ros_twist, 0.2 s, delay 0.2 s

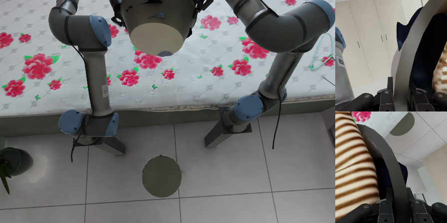R 404 -183 383, -66 41 -62, -68 -69 27, 19. L 444 124 295, -94 -32 -7, 30 -92 24, 19. Camera -288 -22 1106, 32 -1 -95, -8 -100 -1

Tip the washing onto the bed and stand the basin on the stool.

right_twist: {linear: {x: 0.027, y: -0.007, z: -0.007}, angular: {x: 0.03, y: 0.21, z: -0.02}}
right_gripper: {position: 0.000}
left_twist: {linear: {x: 0.013, y: -0.003, z: -0.002}, angular: {x: 0.06, y: 0.21, z: 0.00}}
left_gripper: {position: 0.000}
